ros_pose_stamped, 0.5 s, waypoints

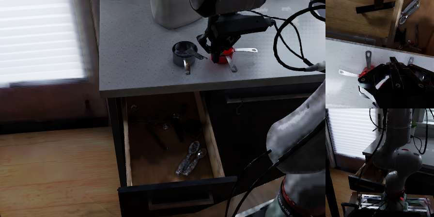R 475 -30 92, -1 3 -100, 12 99 3, 4. Camera -284 467 829, 63 -27 -73, -40 -92 0
pose: {position: {x: 0.4746, y: -0.0298, z: 0.0923}, orientation: {x: -0.058, y: -0.998, z: -0.017, w: 0.006}}
gripper: {position: 0.0042}

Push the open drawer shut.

pose: {position: {x: 0.4223, y: 0.0226, z: 0.0873}, orientation: {x: -0.076, y: -0.997, z: -0.013, w: 0.005}}
gripper: {position: 0.0018}
